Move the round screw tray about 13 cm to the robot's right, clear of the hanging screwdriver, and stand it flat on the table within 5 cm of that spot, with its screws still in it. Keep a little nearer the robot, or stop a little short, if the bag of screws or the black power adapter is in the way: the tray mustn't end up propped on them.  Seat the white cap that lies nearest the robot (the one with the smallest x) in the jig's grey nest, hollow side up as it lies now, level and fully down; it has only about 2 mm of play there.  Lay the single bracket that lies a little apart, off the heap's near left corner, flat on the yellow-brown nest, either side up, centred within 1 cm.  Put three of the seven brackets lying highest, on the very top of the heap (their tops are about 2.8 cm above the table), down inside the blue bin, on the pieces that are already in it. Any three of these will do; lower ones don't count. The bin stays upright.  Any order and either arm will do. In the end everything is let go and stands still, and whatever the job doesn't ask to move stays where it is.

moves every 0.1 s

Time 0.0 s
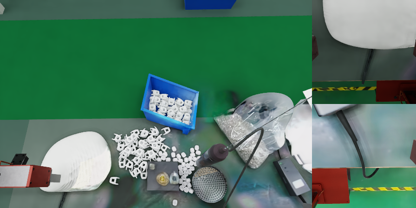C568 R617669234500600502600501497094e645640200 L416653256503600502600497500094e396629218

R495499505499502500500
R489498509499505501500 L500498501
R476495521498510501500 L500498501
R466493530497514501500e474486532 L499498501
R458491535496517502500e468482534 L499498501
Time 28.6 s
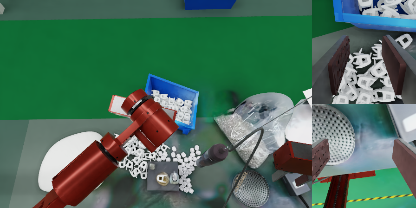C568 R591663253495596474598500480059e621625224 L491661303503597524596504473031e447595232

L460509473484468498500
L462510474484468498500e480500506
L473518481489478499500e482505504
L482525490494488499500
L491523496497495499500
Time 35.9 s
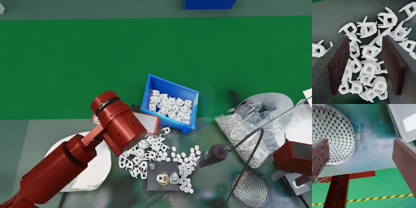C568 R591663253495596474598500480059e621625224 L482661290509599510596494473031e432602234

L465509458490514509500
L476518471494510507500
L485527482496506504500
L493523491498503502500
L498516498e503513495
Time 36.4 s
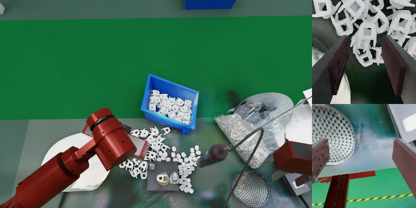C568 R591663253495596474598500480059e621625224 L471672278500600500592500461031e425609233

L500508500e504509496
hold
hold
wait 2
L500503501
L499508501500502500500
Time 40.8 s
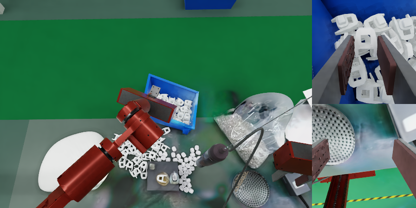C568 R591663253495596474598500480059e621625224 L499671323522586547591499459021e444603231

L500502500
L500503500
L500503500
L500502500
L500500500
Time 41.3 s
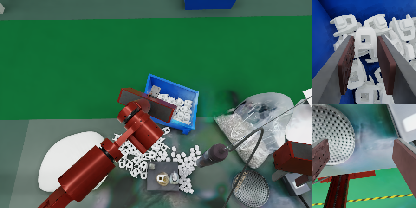C568 R591663253495596474598500480059e621625224 L500672323522585547591499458021e444603231

hold
hold
hold
L500500500500500500514
L500500500500500500509
L500492500
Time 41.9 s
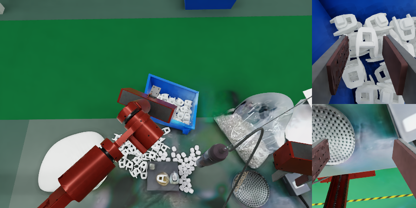C568 R591663253495596474598500480059e621625224 L499672323522586547591499458031e443603231

L500485499
L495471491
L491458484
L485462475500500500540
L481466467500500500540
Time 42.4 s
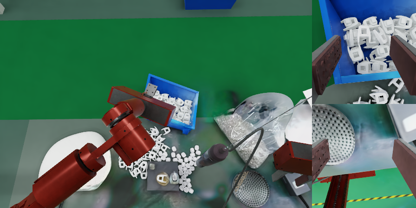C568 R591663253495596474598500480059e621625224 L496654314523585547591499458057e433606233

L487477474500500500540
L490488485500500501527
L496495493500500500512
L499499498e502505498
Le503504498
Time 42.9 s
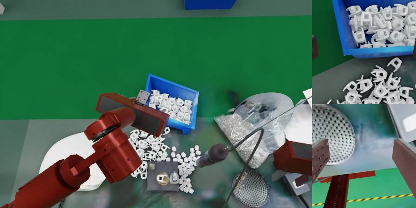C568 R591663253495596474598500480059e621625224 L492649308522586547591499459093e427609233

hold
hold
hold
hold
hold
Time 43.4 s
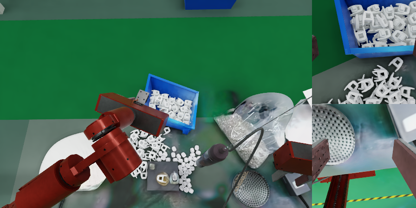C568 R591663253495596474598500480059e621625224 L491649308522586547591499459093e427609233

hold
hold
hold
hold
hold
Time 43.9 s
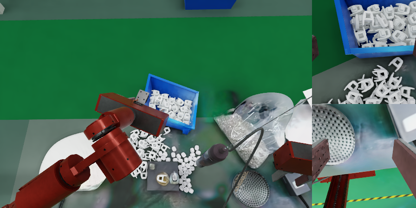C568 R591663253495596474598500480059e621625224 L491649308522586547591499459093e427609233

hold
hold
hold
hold
hold
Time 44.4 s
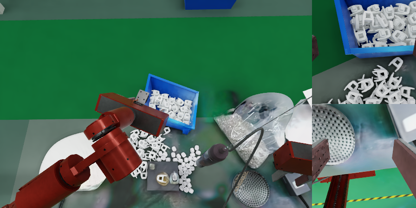C568 R591663253495596474598500480059e621625224 L491649308522586547591499459093e427609233

done
